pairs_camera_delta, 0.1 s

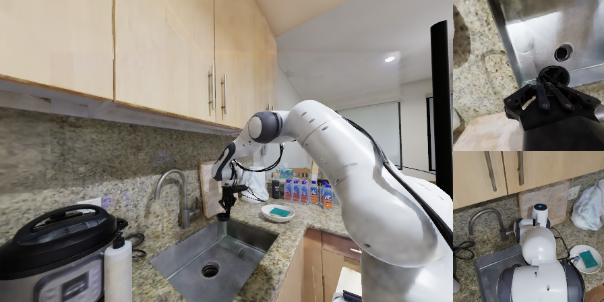R 9 382 884, 2 100 1, -79 2 -61, 7. Camera 590, -2 -100 1

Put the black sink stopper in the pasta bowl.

position x=+58 y=-60 z=-9 rotation rx=-0.8 ry=+6.5 rz=-0.2 grip=-7
